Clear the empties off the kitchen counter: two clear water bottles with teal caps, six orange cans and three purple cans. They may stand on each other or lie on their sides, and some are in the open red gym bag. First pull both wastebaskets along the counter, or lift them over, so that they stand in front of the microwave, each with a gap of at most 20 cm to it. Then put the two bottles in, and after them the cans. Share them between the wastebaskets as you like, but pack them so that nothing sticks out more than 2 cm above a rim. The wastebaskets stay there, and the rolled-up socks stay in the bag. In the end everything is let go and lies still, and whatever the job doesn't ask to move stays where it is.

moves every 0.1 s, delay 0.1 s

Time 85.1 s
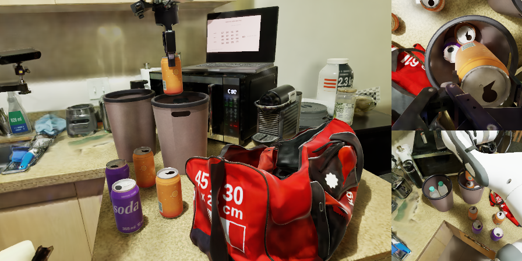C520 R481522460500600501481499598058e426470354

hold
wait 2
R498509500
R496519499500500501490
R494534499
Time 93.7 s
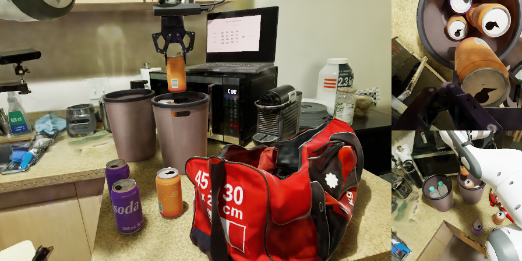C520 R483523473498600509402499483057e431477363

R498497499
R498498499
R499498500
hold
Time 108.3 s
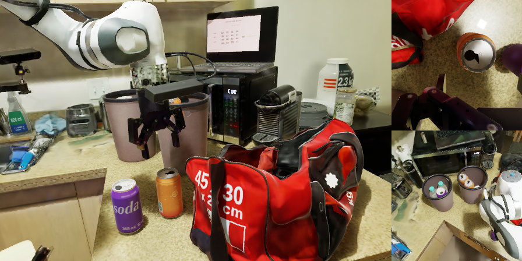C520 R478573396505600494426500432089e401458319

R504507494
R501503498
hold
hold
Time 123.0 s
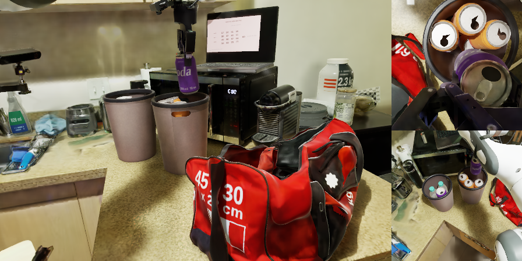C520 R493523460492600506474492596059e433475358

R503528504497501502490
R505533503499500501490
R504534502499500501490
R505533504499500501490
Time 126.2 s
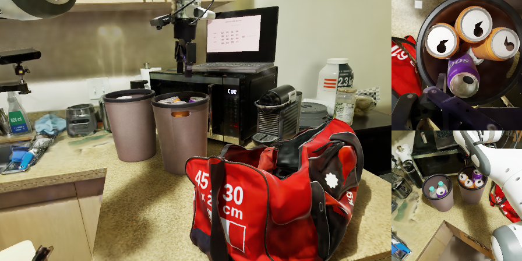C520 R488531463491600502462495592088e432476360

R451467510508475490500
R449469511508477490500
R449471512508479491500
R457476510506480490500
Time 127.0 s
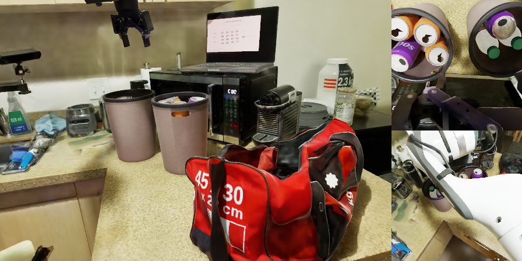C520 R453508471509598519415498552088e412463344

R498499500
R502501499
hold
hold
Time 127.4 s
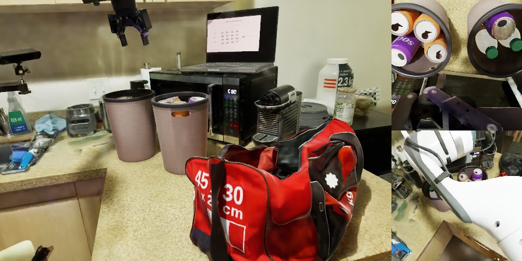C520 R452508471511597520413499549088e411463344

hold
hold
hold
hold
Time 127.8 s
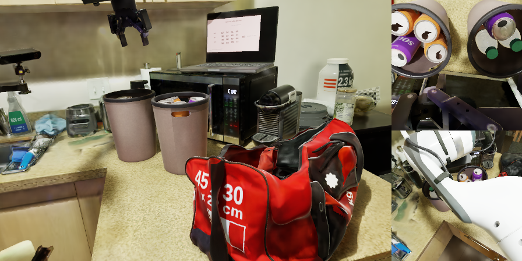C520 R452508471511597520413500549088e411463344

hold
hold
hold
hold
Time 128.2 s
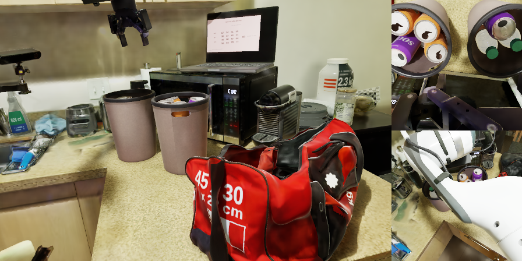C520 R452508471511597520413500549088e411463344

hold
hold
hold
hold
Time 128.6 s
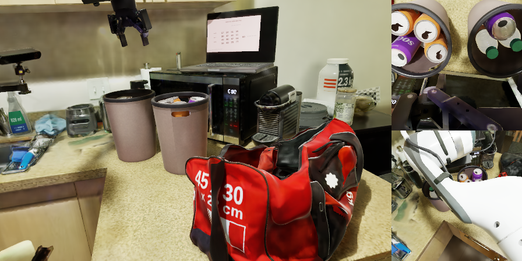C520 R452508471511597520413500549088e411463344

done
